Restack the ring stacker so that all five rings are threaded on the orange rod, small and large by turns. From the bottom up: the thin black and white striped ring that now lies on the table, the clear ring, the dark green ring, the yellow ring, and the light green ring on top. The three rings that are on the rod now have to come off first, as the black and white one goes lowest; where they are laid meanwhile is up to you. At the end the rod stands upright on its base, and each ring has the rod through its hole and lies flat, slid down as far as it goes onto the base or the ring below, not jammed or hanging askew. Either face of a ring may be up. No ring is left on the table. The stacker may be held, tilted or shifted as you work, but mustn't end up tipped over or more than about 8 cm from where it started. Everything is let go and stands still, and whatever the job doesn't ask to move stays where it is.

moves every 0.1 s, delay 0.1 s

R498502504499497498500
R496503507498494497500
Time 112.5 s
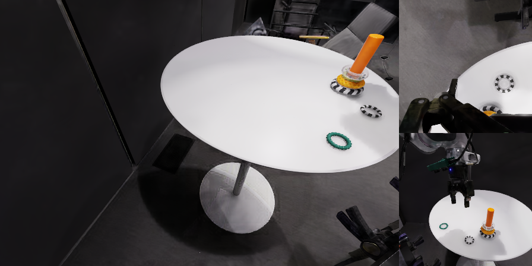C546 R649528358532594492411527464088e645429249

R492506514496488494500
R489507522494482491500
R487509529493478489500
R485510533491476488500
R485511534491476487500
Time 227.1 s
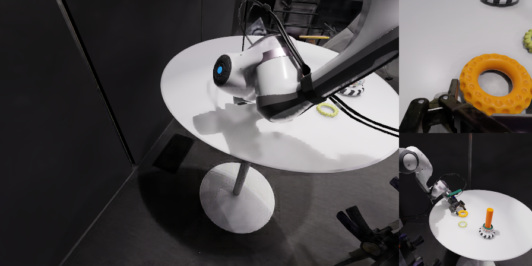C546 R573598386575552541548500412088e590483298

R500501498
R500499498500500500485
R499498498500500500485
R499498498500500500487
R499498498500500500487
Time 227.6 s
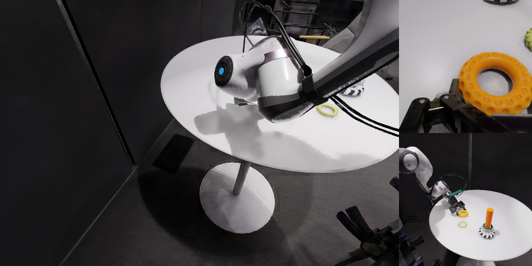C546 R573599386574553541549500413087e591483299

R500498498500500500487
R500498498
R500498498
R501498499
R501498499
R501498500
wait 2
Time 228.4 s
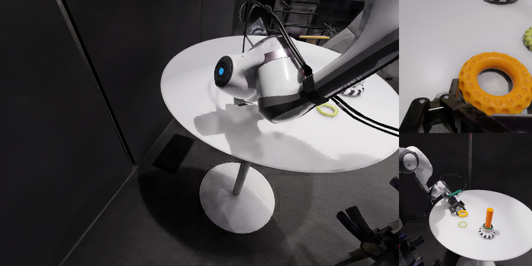C546 R573598385574553541549500413087e591482298

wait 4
R501491500
R501481500
R508463502
R514448504
R528440508
R538437511
R546438512497499499490
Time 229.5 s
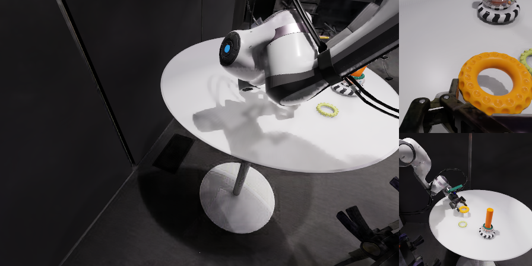C546 R576585388574553541548502412087e595473296

R549440513497499499490
R549442513498498499490
R546444514498497500490
R545445515498497500490
R544446515498497500490
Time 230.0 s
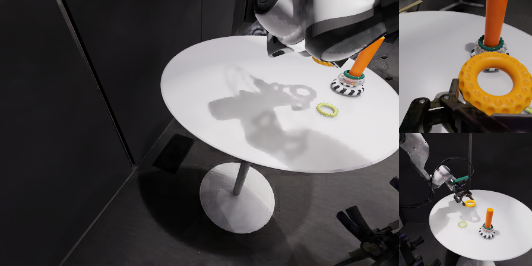C546 R594562394576552540546501411087e607457293

R542456516498496501490
R540466516498496501490
R538474515498496501490
R539484516498497500490
R539491518498497500490
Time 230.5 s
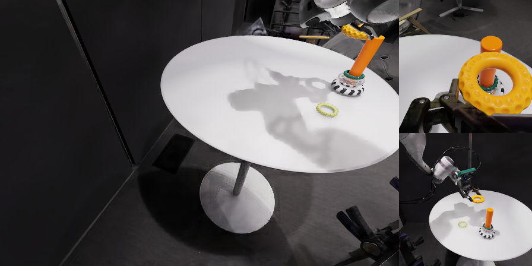C546 R611546400576552540546501411087e617448288

R539496519498497500490
R527499516498497500490
R523500515498497500490
R519501514498496501490
R518501513498496501490
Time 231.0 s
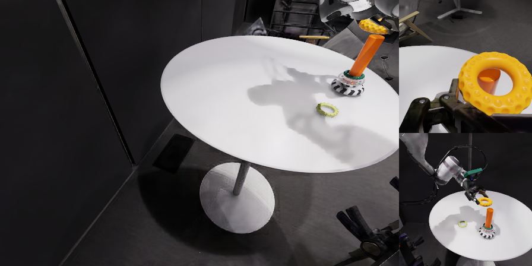C546 R625545404576552539546501411087e621446288

R517501513499497500490
R515500512499497500490
R511500511499497500490
R505500509499497500490
R503501509499497500490
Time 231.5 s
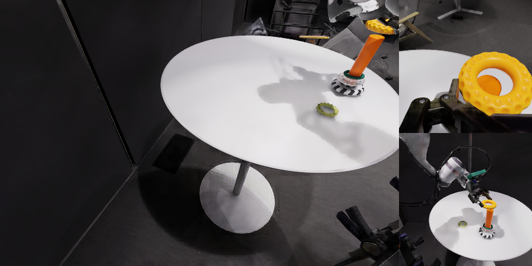C546 R631545407576552540546501411087e623446288

R503503509499497500490
R504505509499497501490
R505507510499497501490
R505506510
R502504510
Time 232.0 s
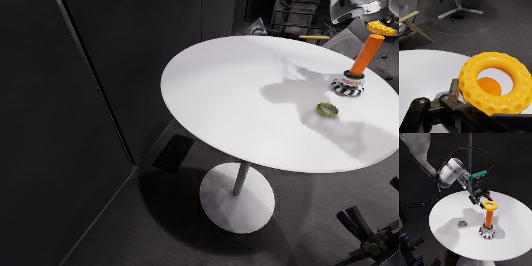C546 R633547407575553540547501411087e624446289

R500503509
R498502509
R498502509
R498501509
R499501508
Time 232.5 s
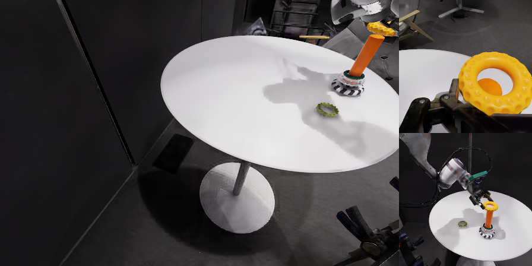C546 R634547407575553540547501412087e624446289

R499501507
R499501505
R498501504
R498500504
R498500503
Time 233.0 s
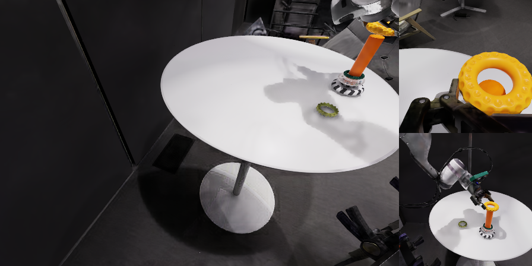C546 R634547409574553541549500413087e624446289

R499499501
hold
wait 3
R501506498
R501512498
R501518498
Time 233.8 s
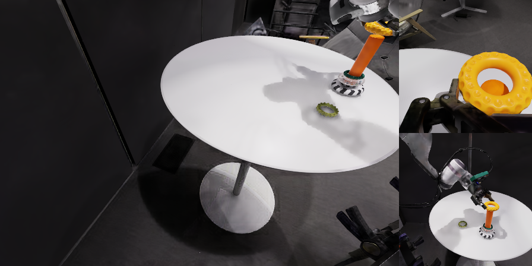C546 R634548410574553541549500413087e624447290

R500522498
R500524499
R500524500
R500529502
R500535502
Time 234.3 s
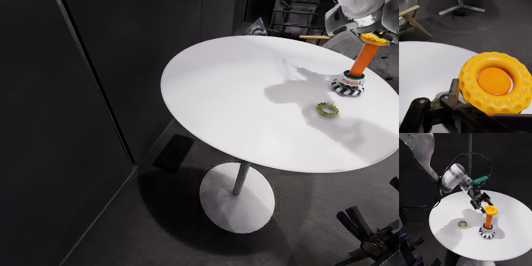C546 R634555408575553540549497413087e622449293

R500542503
R500543504
R499540504
R499532505
R498525504503501501490
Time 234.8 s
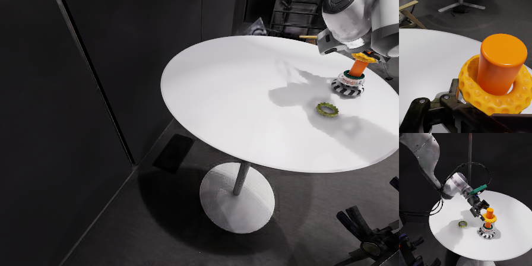C546 R635569408575553540549497413087e620455298

R498520503503501501490
R498518502503501502490
R499516501503500502490
R499512501503500502490
R499511500503500502490
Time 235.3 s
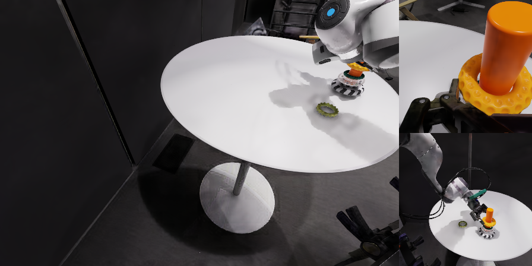C546 R635576408575553540549497413087e618459301

R499510499502501502490
R498511498502501502490
R498512498503501502490
R498510499503501502490
R498507500503500502490
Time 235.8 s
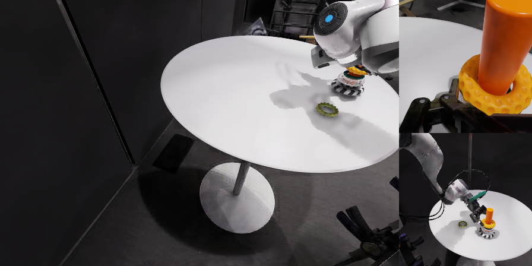C546 R635579408575553540549497413086e618460302

R498504501503500502490
R499503501502500502490
R499503500502501502490
R499503500
R499502500
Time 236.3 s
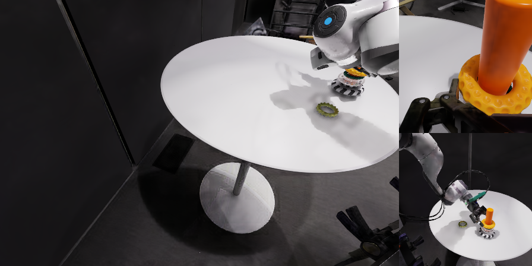C546 R635580408575553540549498413086e618461302

R500502500
hold
hold
hold
hold
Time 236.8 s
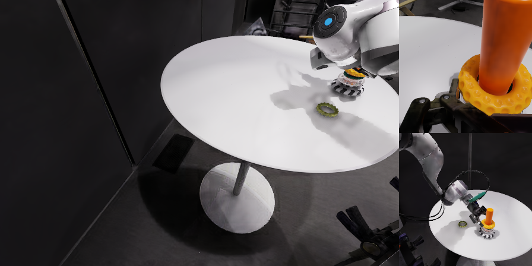C546 R634580408574553541548500412086e617461303

hold
R500500500500500500514
hold
hold
hold
hold
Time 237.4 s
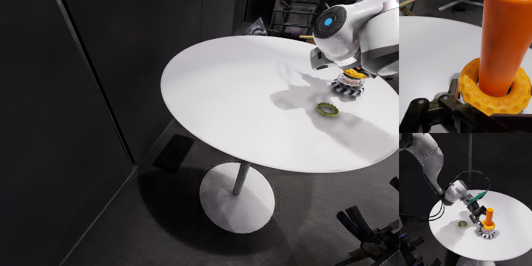C546 R634580408574553541548500412088e617461303

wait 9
R493494495
R485489491
R475481485
R468474479
R465478469500500499500
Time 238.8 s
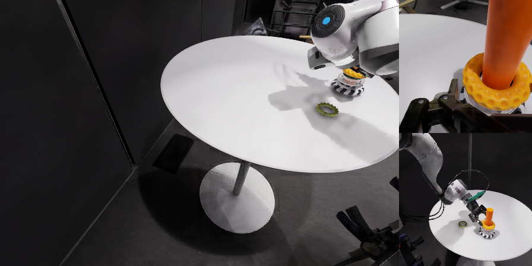C546 R630579408573554542550501413088e617460302

R465486459
R473493458
R476500455498502499500
R478504455498502499500
R477507453499501498500
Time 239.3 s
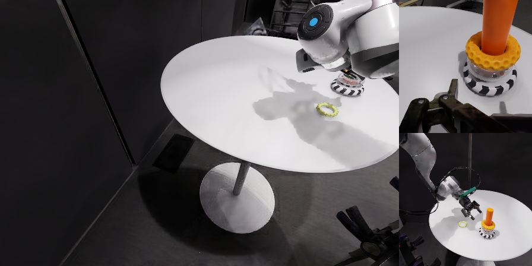C546 R616578399572554545552501415088e613457297

R484503461
R483503460
R481503460499501498500
R478505458
R483503463
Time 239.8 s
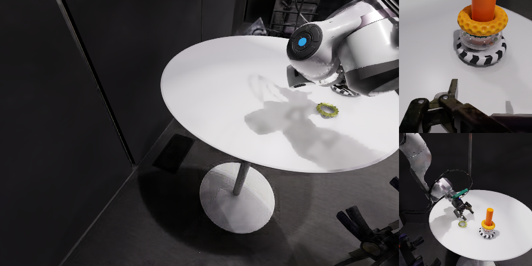C546 R607583388571554546554501416088e609457295

R486504466499502498493
R490506470499502498493
R492507472499502498495
R493508474499502498500
R495507477499503498500
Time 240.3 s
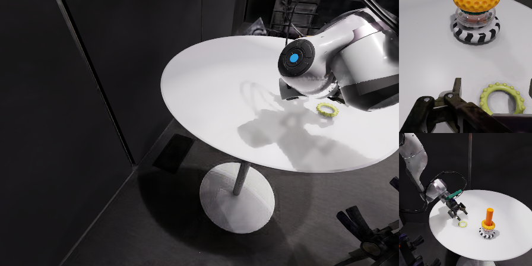C546 R600587379569554548556501417081e606458293

R497504480499503498500
R500504484499503497500
R503504487500503497500
R504505489500503497500
R504506490500503497500
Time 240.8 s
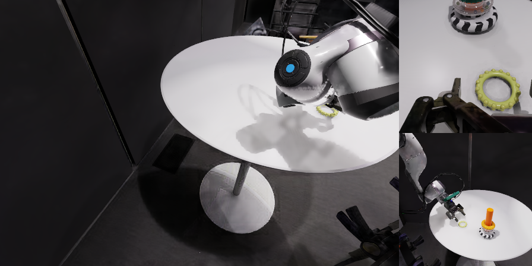C546 R598590376569554548556501417082e605459293

R504506491500503497500
R502503493500502498500
R501501494500502498500
R500498495
R500497496
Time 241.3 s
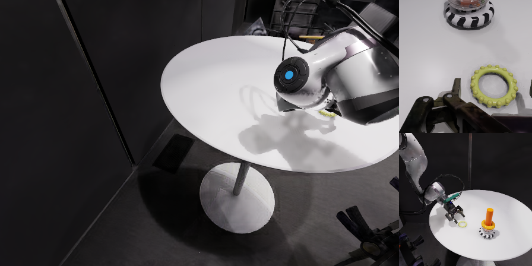C546 R599593375570554547556501417082e604460293

R500497496
R500497496
R500497496
R501497496
R501498497
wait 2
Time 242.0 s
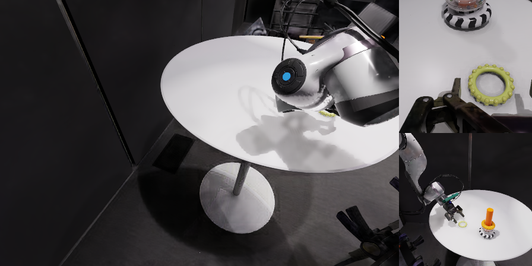C546 R599592373571553546555500416082e603460293

hold
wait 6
R502506503
R504511505
R505512505
R505513506
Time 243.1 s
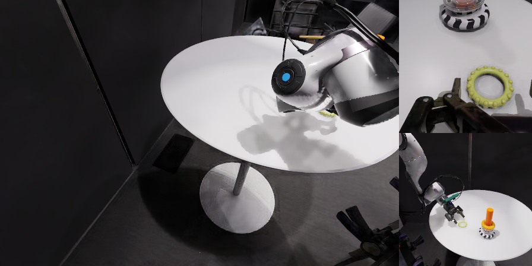C546 R600593374572553546554500416082e603461293

R504512507
R503512508
R502511508
R503510508
R504509508500498502500
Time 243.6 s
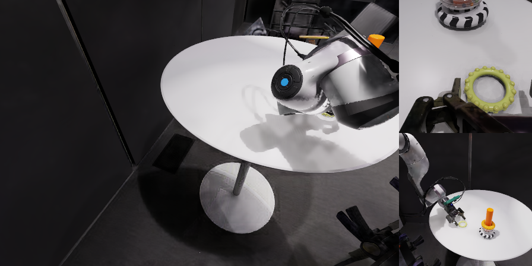C546 R603596374573552544553498415082e602463295

R504508508500498502500
R502507507500497502500
R500506507500497503500
R499505506501497503500
R499505506501497503500
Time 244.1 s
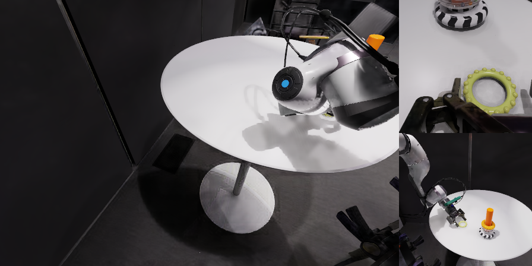C546 R604597375574551544552498415082e602464296

R499505506501497503500
R499505506501497503500
R500504504500498502462
R500503501500499501462
R500501499500500501464
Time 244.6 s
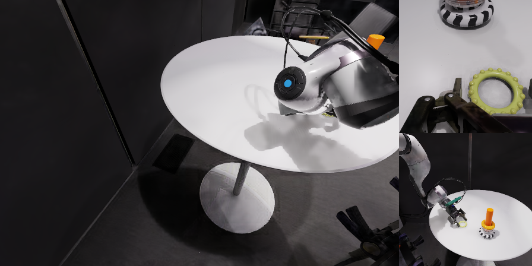C546 R604598377572552546554499416075e603464296

R499500498500500501474
R499500497500500501478
R499500497500500500479
R499500497500500500479
R499500497
R499500497
R499500497
R500500497
R500500497
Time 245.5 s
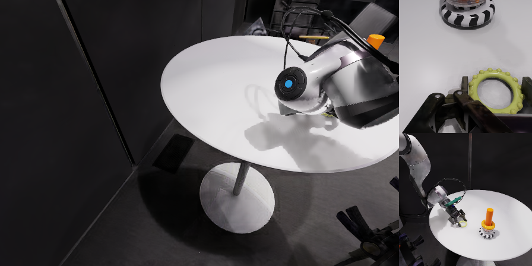C546 R604598377571553546555500416065e603464296

R501500498
R501500498
R501500499
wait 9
R502491500
R501482500
R504462503
R507444507
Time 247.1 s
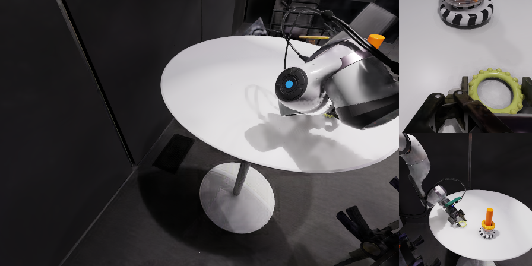C546 R604598376571553546554500416065e604463296

R513428514
R518421518
R523419520
R525421520
R526423520
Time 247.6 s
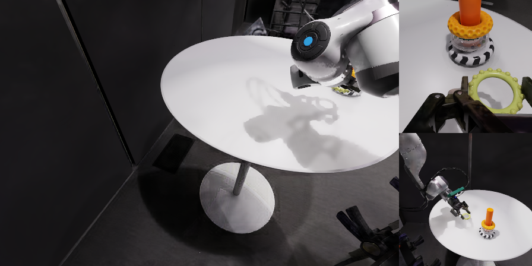C546 R609576383571552547554502416065e612452290

R525425520
R528429523
R531433526497499500490
R533449529497499500490
R533465532
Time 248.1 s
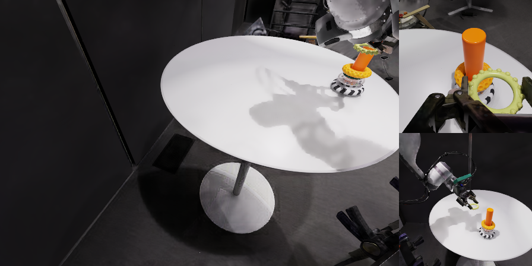C546 R619551392572552546553501415065e621443283

R529478535497498501490
R518488529498498501490
R514493529498497500490
R511496529499497500490
R510498531499496500490
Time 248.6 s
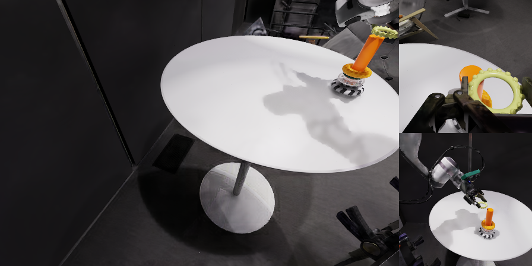C546 R630545399573553544552500414065e626441282

R510498531499496500490
R509498530499496499490
R506496528500496499490
R502495524500496499490
R501497522500496499490
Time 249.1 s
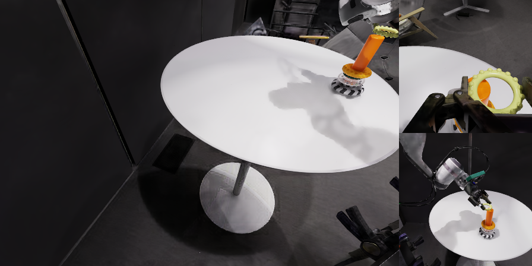C546 R635546404572554543551500414065e627442285

R501498521500496499490
R501500521500496499490
R502501522500496499490
R501500521500496499490
R500497520500496499490
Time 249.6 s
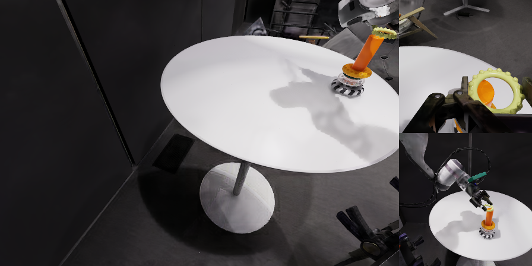C546 R636548405572554543551500414065e626443287

R499495519500496499490
R498494518500496499490
R498493517500496499490
R498494517500496499490
R498495514500497499490
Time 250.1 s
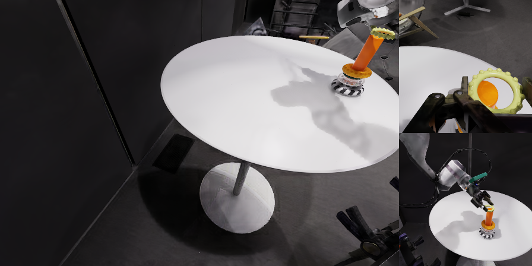C546 R637548407572554544552500415065e626444288

R498497509
R498499505
R498499501
hold
hold
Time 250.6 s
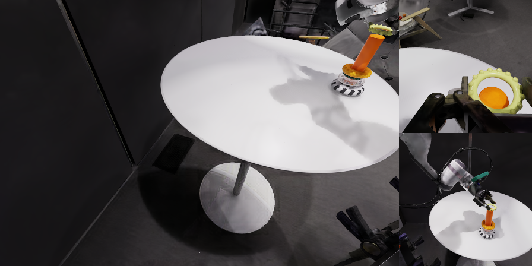C546 R636547411571553546554500416065e626445289

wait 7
R500506499
R500512499
R500518499
R500523499
R499530501
